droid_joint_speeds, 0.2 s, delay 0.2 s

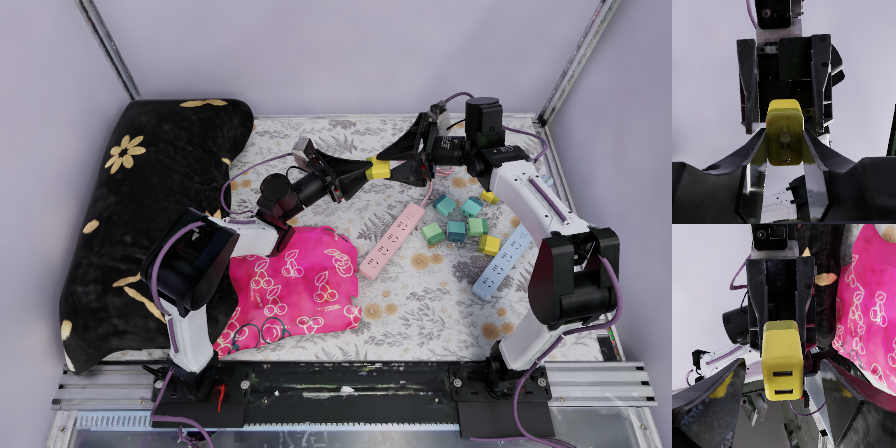R joints 10 96 77 -14 -59 59, 367 -76 279, 27 92 -27, -3 -28 -96, 57. L joints -30 108 51 71 27 -107, 365 -34 268, 51 -83 21, 2 26 97, 27. Camera -178 19 964, 51 1 -86, 0 -100 -1

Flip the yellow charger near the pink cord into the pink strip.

[0.00, 0.00, 0.00, 0.00, 0.00, 0.00, 0.35, 0.00, 0.00, 0.01, 0.00, 0.00, 0.00, 0.86]
